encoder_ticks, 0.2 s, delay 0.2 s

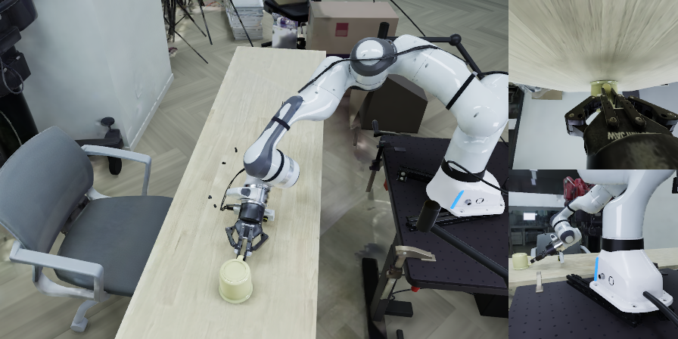R joints -32 74 47 -99 36 155 -129, 628 270 40, 12 86 -50, -99 14 0, 17. Camera 514 967 1008, 8 -75 -66, -99 -11 0
1679,2894,2588,922,2454,3813,583,17

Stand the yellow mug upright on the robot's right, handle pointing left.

1702,2750,2565,843,2438,3843,679,0
